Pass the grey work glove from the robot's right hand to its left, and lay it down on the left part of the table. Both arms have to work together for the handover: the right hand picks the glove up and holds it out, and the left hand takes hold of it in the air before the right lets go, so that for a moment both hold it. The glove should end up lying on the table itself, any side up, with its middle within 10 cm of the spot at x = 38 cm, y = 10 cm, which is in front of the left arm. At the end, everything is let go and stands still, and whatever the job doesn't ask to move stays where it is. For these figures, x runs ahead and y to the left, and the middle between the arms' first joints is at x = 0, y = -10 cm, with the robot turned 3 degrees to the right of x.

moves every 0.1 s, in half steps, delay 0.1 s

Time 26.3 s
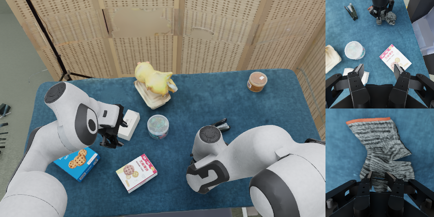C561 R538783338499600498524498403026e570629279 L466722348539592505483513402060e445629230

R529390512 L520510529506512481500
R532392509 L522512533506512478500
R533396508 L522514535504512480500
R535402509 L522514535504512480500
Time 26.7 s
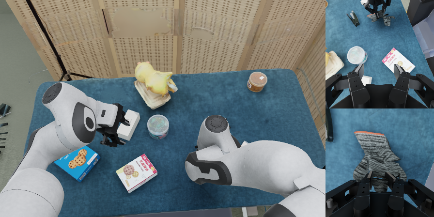C561 R542768340500600499525499403026e573626262 L468722350546589505480516403060e443628233

R536404511 L521514537506512481500
R527406518503494500490 L524514540506512478500
R517402526501488501490 L525514541507514477500
R506424527501490501490 L519512536507512480500
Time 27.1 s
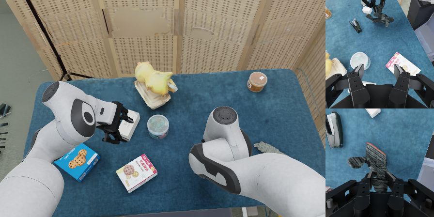C561 R546756341501600499527499404026e574625250 L470723352552585504477519405060e442627238

R493436529501478501490 L519514536507512480500
R488446529501466501490 L522512538507514477500
R482450529499456501490 L527512539507516474500
R477448533499452501490 L528512541508516473500
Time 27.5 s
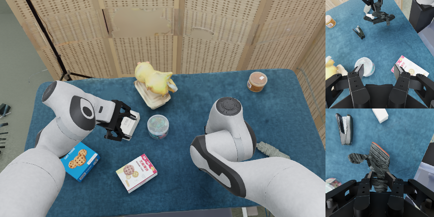C561 R546745344500600500542500409026e576625243 L473725356561579504474525407060e442626245

R472448534500452500490 L528514544508516473500
R470448534500450500490 L528514544508516473500
R468452536501450499490 L527514545507516474500
R468454536500448497490 L527514545508516473500
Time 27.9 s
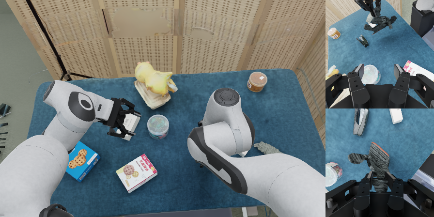C561 R542738347499600500564501423026e577625243 L477726360570571501471530409060e444625254

R468456539500448497490 L526514547508516473500
R469460542500448494490 L527514548510516474500
R469462544500450494490 L526516549510516474500
R469466547500450494490 L526514549511516472500
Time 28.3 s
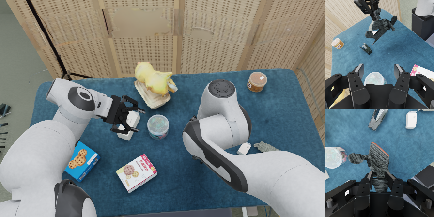C561 R536730349498600501582502443026e577625244 L481727365578563498468536412060e447626264

R466470550500450494490 L526516549511516472500
R468472552500448494490 L526516549511514472500
R479484545498464493490 L517514541510510480500
R482486545498468493490 L515512540510508480500
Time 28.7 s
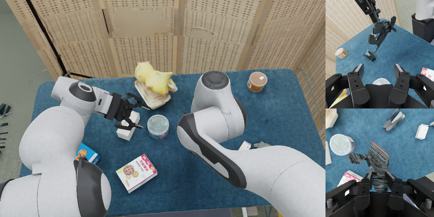C561 R531724352497600501594503465026e577625246 L485729369584555493466541416060e452627275

R484488545498470493490 L514508536510508480500
R484486545498470493490 L512504535511508478500
R490492539498478493490 L508504531510506482500
R492494539501482493490 L503506530509504484500
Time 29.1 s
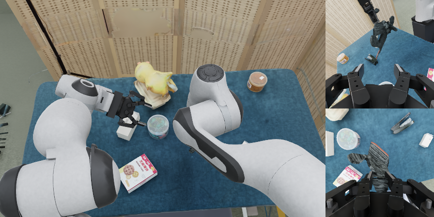C561 R528722354497600500598503479026e577625248 L487730371586550490464545418060e455629281

R494496537501482493490 L503504530509502484500
R494494537501482493490 L505502528509502481500
R492494536499482492490 L505504528509502481500
R492492536499482492490 L505506528509502481500
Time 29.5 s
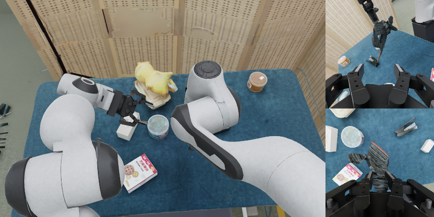C561 R526720355497600500599503487026e577625250 L488730372587547488464546419060e456631285

R494494537499484492490 L505506528509502484500
R498500536500490494490 L503506527509502487500
R502504534500494494490 L503502524508500488500
R505508531500498494490 L503500521508500488500
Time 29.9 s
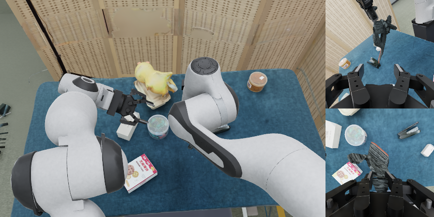C561 R525718356497600500600503495026e577625251 L488731374588545487464547420060e457632288

R503508530501498493490 L503498518508498488500
R502508528501500493490 L501500517508498488500
R502506528501500493490 L501500517508498488500
R502506525 L501502514506498490500
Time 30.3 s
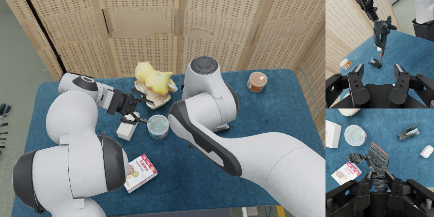C561 R525718357499600501600501496026e576625252 L489730375590543488466550420060e457633289

R501506520 L499504510505500494500
R501504511 L500502506
hold
R500496497 L503496500
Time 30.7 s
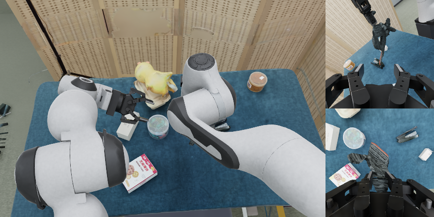C561 R525720360500600500600500496026e576625256 L488731376591541489467552421060e457634291

R500494494 L501496499
R501494493
R502496494
R504496493
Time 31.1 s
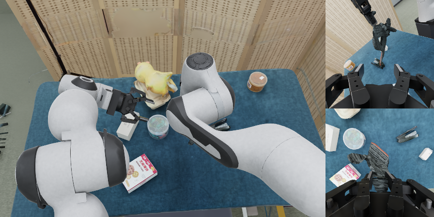C561 R525720360500600500600500495026e576625256 L489731376591541489467553422060e457634291

R505496494
R504496496
R504496496
R504498496
R504500496
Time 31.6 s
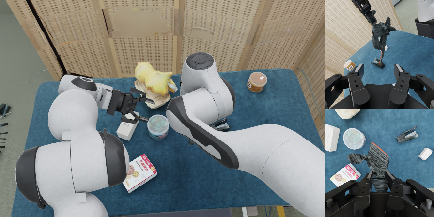C561 R525719360500600500600500495026e576625256 L489731376591541489467553422060e457634291

R504504496
R503504497
R503504497
hold
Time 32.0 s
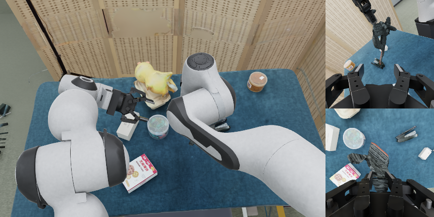C561 R525719360501600500600499495026e576625255 L489731376591541489467553422060e457634291

hold
hold
hold
hold
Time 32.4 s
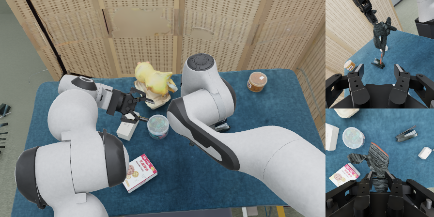C561 R525719359501600500600499495026e576625255 L489731376591540489467553422060e457634291

hold
hold
hold
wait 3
L515512498498508490500
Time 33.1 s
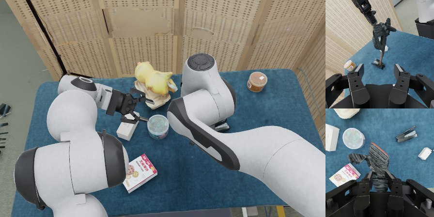C561 R525719360500600501600500495026e576625255 L488731376591540489467553422060e457634291

L531522495497518479500
L543532493495526469500
L548548503498530463500
L548558513496532462500
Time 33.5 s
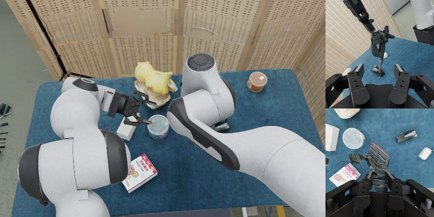C561 R525719360500600501600500495026e576625255 L494731372593530480466555424060e459637296

L545562518498532460500
L544558517496532459500
L543550514497532458500
L543542511497532458500
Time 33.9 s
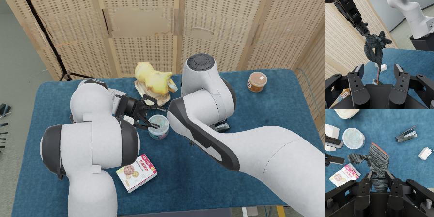C561 R525719360500600501600500495026e576625255 L502738370593513465464559428060e462648310

L546536508499532456500
L552528501499522465500
L555522498500514476500
L552516495500506484500
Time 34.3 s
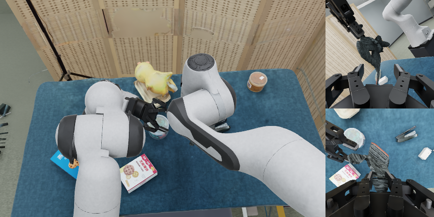C561 R525719360500600501600500495026e576625255 L510743368588499453464564432060e464658319

L542506495501502487500
L537502495502500491500
L531502495501498493500
L529504494502498494500
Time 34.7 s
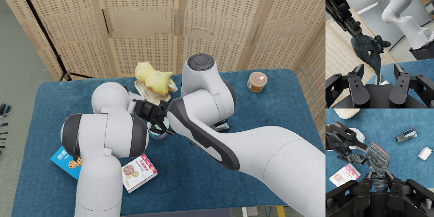C561 R525719360500600501600500495026e576625255 L516742366587496450464564432060e465660320

L527504494502496494500
L527502494502496494500
L525500493501494496500
L525500493501494496500
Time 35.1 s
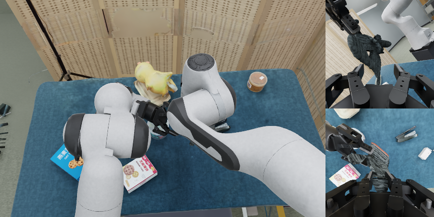C561 R525719360500600501600500495026e576625255 L519743365586495450464565433060e467659319

L524498494501494496500e491490495
L518498497501496496460e487492497
L513498501502496494460
L504496504501496496460
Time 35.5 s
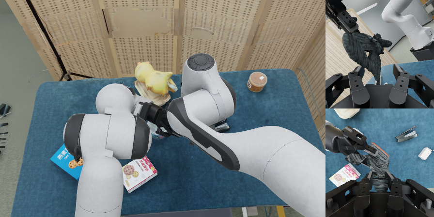C561 R525719360500600501600500495026e576625255 L522743364586496450464565433043e467658319

L498498506501494496460
L496498504501494496472
L497498503501496496484
R498494506 L496506502500498497494
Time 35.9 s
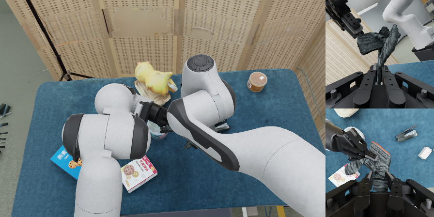C561 R525720359501600500600499495026e576625255 L522742364587495451466565433007e466658318

R499494504 L497506500500498497494
R500496503 L499506499501500499494
R500496503 L500506500
R500496503 L500506500
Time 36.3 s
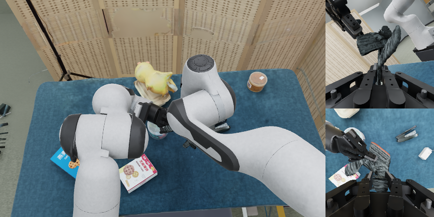C561 R525720359500600501600500495026e576625255 L521742364587494452467566432007e465658318

R500496503 L500506500
R500496503 L500506500
R500496503 L500506500
R500496503 L500506500
R500496503 L500506500
R500496503 L500506500
R499496501 L500506500
R499496501 L500506500
R499496501 L500506500
R499496501 L500506500
R499496501 L500506500
R499496501 L500506500
R499496501 L500508500
R499496501 L500508500
R499498501 L500508500
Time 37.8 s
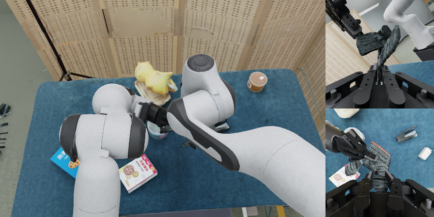C561 R525719359501600500600499495026e576625255 L522742364587494452467566432007e465658318

R497498503500500500521 L500508500
R499498501500500500521 L499508499
R499498501500500500521 L499508499
R500500500500500500515 L499506499
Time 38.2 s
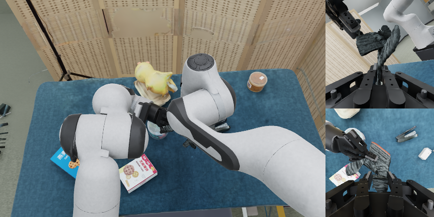C561 R525717361500600502600500495045e576625255 L521744365588495452467566433007e465658319

R502516491 L500494497
R503526484 L501486499
R503528484 L501482501
R501524487 L501480501
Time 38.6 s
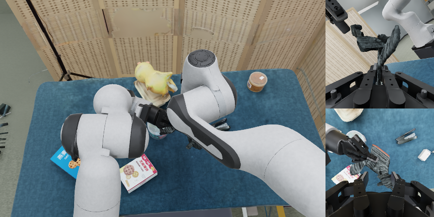C561 R525717361500600501600500495047e576625255 L521745364588495452467566433007e465659319

R498516493 L500484500
R496508499 L500486500
R493504502 L499488499
R493502502 L499492499
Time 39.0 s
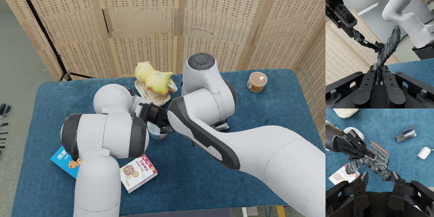C561 R526719359501600500600499495047e576625255 L522743364587494451467567433007e465659319

R508474494 L500496500
R523448483
R533430478
R549410474 L486504495491494510494
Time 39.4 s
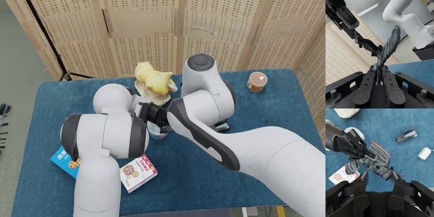C561 R526718359501600500600499495047e577625254 L521743364587494451467567433007e465658319

R562400475 L470506492484490518494
R562404478 L462506488481486521494
R549430484 L451508483478482528494
R532456488 L445510478475480534494
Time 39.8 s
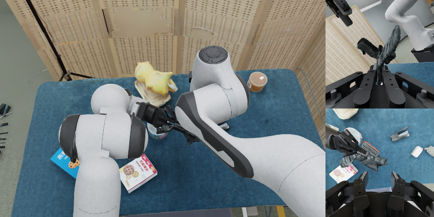C561 R532707356501600501600499495047e579625247 L517743364589496454465559427007e464656317

R516476490 L440510474471478539494
R512488492 L439510473471478539494
R511488494 L439510470470478540494
R511488494 L440512471470478540494
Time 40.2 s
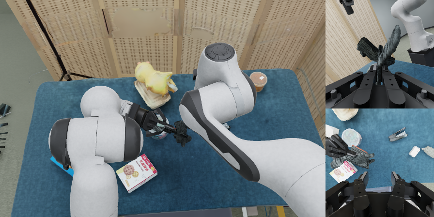C561 R534704356500600501600500495047e580625245 L506745362593508463463538415007e462649311

R510488495 L440512471470478540494
R508488497 L440512471470478540494
R504490498 L440512471470478540494
R501492499 L440512471470478540494
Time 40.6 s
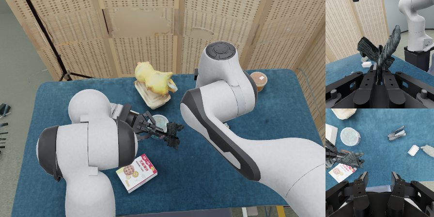C561 R535703355501600500600499495047e580625245 L496746359593522471467516407007e459642304

R500496497 L440512471468478539494
L442512472468478539494
L440514474471478539494
L440514474471480539494
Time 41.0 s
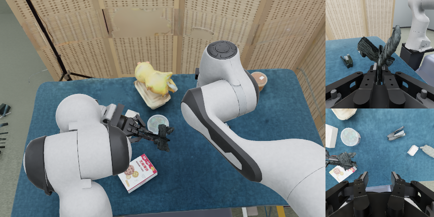C561 R536702355501600501600499495047e580625244 L487747357591533475475496403007e457638298

L439514475470480540494
L439512475470480540494
L439512475470478540494
L439512475471478539494
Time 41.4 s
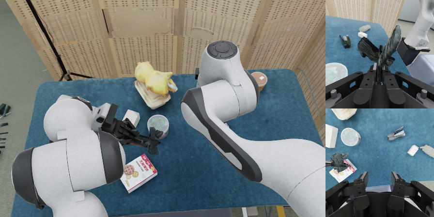C561 R536702355500600501600500495047e580625244 L476749353584549477489474404007e455633290

L437512474471478539494
L437512474471478539494
L438514477471478539494
L439514478471480539494
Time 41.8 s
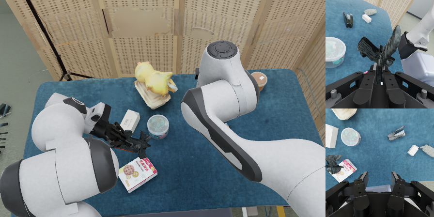C561 R535702355500600501600500495047e580625244 L465750350576560476505458410007e453631285

L438514480471480539494
L438514480471480539494
L457510486480486528494
L461510487482486527494
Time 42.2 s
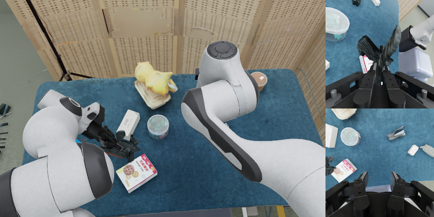C561 R536703355501600500600500495047e580625244 L456752347567569473522447418007e451630281

L462510488483488525494
L461510490485488526494
L473508495490492520494
L476506497493492517494
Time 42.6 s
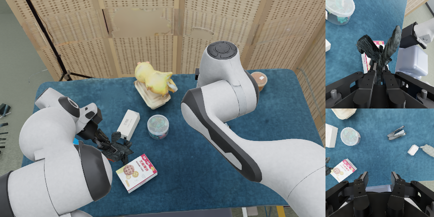C561 R536703355501600500600499495047e580625244 L451752345561573470531442425007e451629280

L479504497492494515494
L479506497492494515494
L477504499492494515494
L476504500494494516494
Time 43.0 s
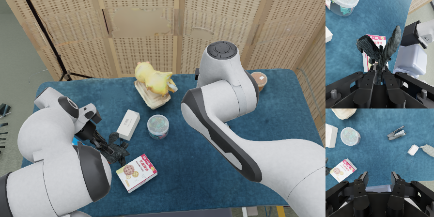C561 R536703355501600500600499495047e580625244 L448753344558575468538440429007e450629280

L476504503494494516494
L479504503495496514494
L485502505498498511494
L490502505499500507494
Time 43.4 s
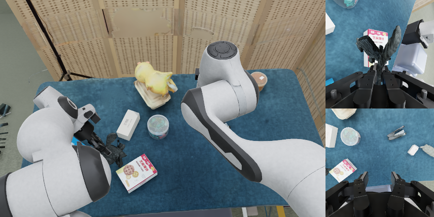C561 R536703355501600500600500495047e580625244 L446753343555576466543440433007e450629280

L493502507
L495502506
L495502506
L495502506
L495502506
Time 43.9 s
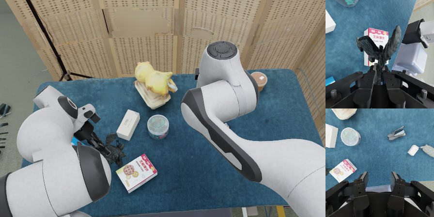C561 R535703355500600501600500495047e580625244 L445753343554577466544440433007e450629280

L496502504
L497502503
hold
hold
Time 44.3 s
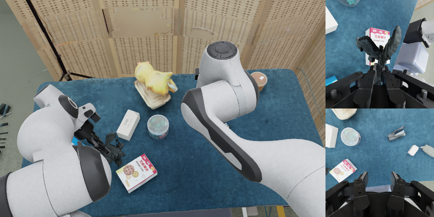C561 R535703355500600501600500495047e580625244 L445753344553578466544441433007e451629280

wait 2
L521508521
L542514540
L554520553
L568528568
L573536575
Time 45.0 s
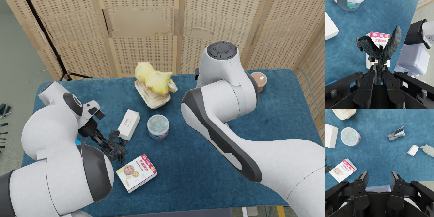C561 R535703355500600501600500495047e580625244 L450753348552579466544442432007e453630282

L565538571
L563548571
L561554573
L554552563
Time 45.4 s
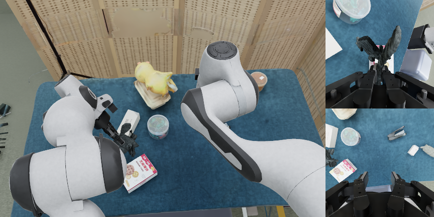C561 R535703355500600501600500495047e580625244 L460758357551579466544442432007e458633289

L516558533
L480564504
L462560488501494496494
L447556475499490489494
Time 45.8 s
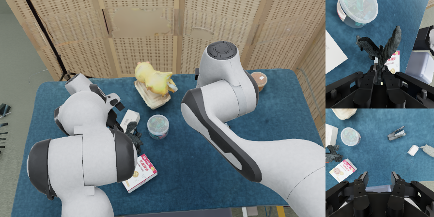C561 R535703355500600501600500495047e580625244 L460765360549579464546442433007e461637296

L438552464498486485494
L454538470499488486494
L461540471498488485494
L472540475496488483494
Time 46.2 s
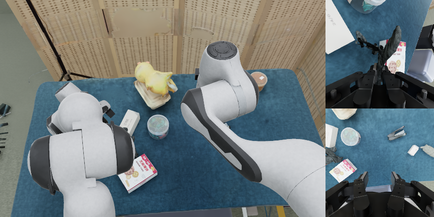C561 R535703355500600501600500495047e580625244 L451771355552578465548439437007e459639300

L486532482498492485494
L486538482496492483494
L488538484496490483494
L486538485496490483494e483530538
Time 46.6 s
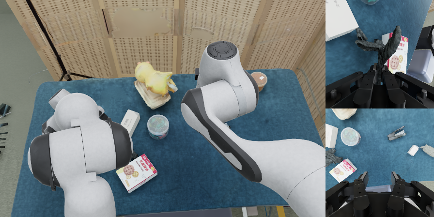C561 R535703355500600501600500495047e580625244 L448774352556575465549436441007e458641303

L490532491499492486494
L494530498499494486494
L501526501501494487494
L504526504502494486494
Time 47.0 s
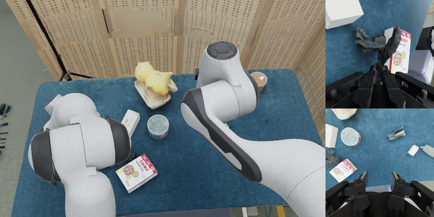C561 R535703355500600501600500495047e580625244 L445778349557574465550434444007e457643305

L504526504502494486494
L502528504500494484494
L500530503500494484494
L500526506502496486494
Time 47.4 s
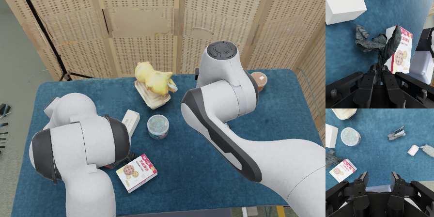C561 R535703355500600501600500495047e580625244 L444780348559573465551433446007e456644307

L502522507501496487494
L506518508502498489494
L509514511503498487494
L512514511505498488494
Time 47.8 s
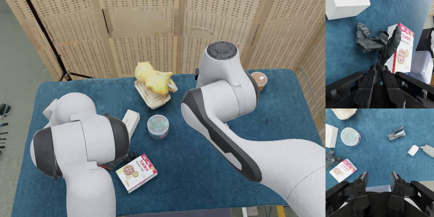C561 R535703355500600501600500495047e580625244 L443781348560572464551432447007e456646308

L510512509505498488494
L506512508502498491494
L502510504501498493494
L500506503
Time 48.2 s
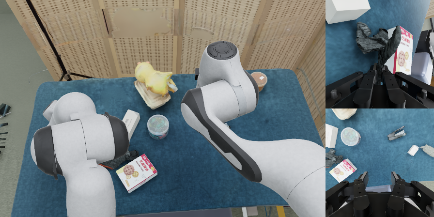C561 R535703355500600501600500495047e580625244 L444783349563570466548430446007e455647310

hold
hold
hold
hold
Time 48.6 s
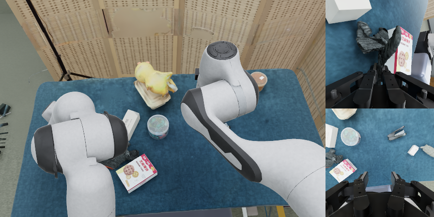C561 R535703355500600501600500495047e580625244 L444783349565568466547430447007e454648311

hold
hold
hold
hold
